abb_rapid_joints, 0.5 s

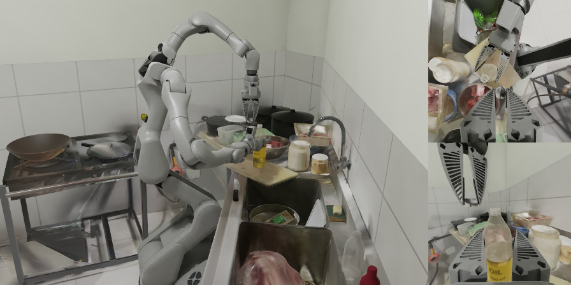R joints -79 -51 -31 -115 37 6 7, 367 7 474, 68 73 -10, 73 -68 -3, 87. L joints -70 11 140 -101 -72 30 -52, 323 60 572, 0 1 -100, -97 26 0, 29. Base. Camera -467 -1782 1160, 28 90 -34, 95 -30 0
T_ROB_R: MoveAbsJ [-78.9,-50.7,-31.0,-115.5,36.8,5.8,7.1], vmax, fine, tool0;
T_ROB_R: g_MoveTo 86.9;
T_ROB_L: MoveAbsJ [-70.2,11.4,140.0,-101.4,-72.2,30.1,-52.4], vmax, fine, tool0;
T_ROB_L: g_MoveTo 29.1;
Set_base [0.0,0.0,0.0];

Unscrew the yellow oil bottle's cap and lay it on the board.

T_ROB_R: MoveAbsJ [-81.4,-53.5,-29.2,-117.2,37.4,7.3,7.2], vmax, fine, tool0;
T_ROB_R: g_MoveTo 106.1;
T_ROB_L: MoveAbsJ [-67.6,20.3,145.0,-114.6,-44.2,9.2,-47.9], vmax, fine, tool0;
T_ROB_L: g_MoveTo 24.1;
Set_base [0.0,-0.1,0.0];
